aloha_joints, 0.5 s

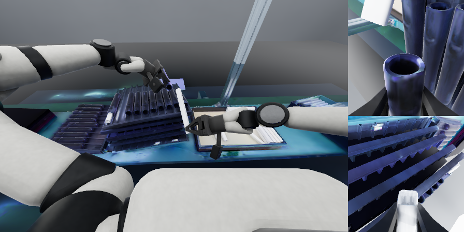R joints -56 78 -79 -143 -81 -17 -5, 328 -1 248, 26 77 -58, -47 62 62, 17. L joints 41 134 71 -109 18 -40 -30, 528 97 331, 31 -64 -70, -18 69 -70, 29. Torso joints 685. Base. Camera 62 59 597, 69 0 -72, 0 -100 0
[0.719, 2.344, 1.243, -1.894, 0.322, -0.696, -0.516, 0.32, -0.970, 1.366, -1.372, -2.500, -1.416, -0.303, -0.081, 0.19, 0.685, 0.000, 0.000, 0.000]

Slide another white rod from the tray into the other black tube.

[0.719, 2.344, 1.243, -1.894, 0.322, -0.696, -0.516, 0.19, -1.016, 1.237, -1.416, -2.464, -1.391, -0.274, -0.129, 0.03, 0.685, 0.000, 0.000, 0.001]
